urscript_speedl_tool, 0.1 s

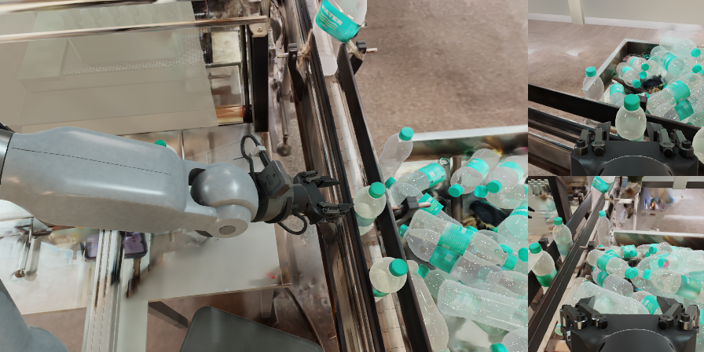R 534 577 0, -18 60 78, 98 1 21, 89. L 153 611 298, 75 57 34, 41 0 -91, 53. Camera 984, 0 87 48, 100 0 0

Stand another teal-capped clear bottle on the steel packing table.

speedl(in_tool([0.000, 0.000, 0.000, 0.00, 0.00, 0.00]), a=5) # right
rq_move(0) # right
speedl(in_tool([0.015, 0.013, 0.007, -0.02, 0.01, 0.01]), a=5) # left
rq_move(103) # left
